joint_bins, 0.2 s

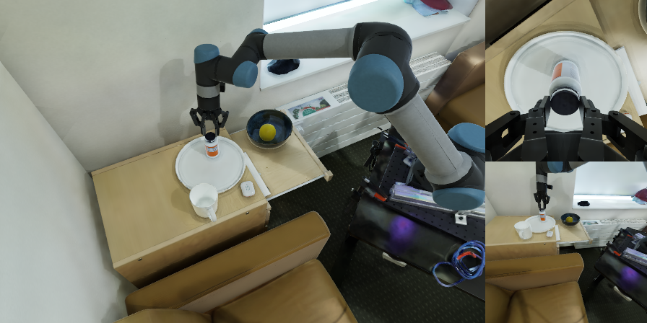R joints -176 -40 61 -105 -75 70, 752 255 167, -11 25 -96, -92 -40 0, 35. Camera 306 805 1042, 27 -47 -84, -87 -49 0

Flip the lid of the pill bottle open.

133 126 131 121 113 133 0
